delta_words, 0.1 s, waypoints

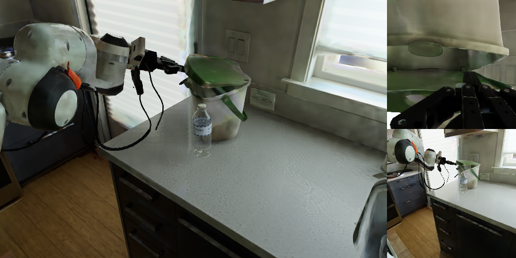R -36 404 1021, 90 35 26, -28 0 96, 0. Camera 638, 0 55 84, 100 0 0

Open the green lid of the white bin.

R right 18 up 54 away 6 tipaway 1 ccw 8 tipright 3
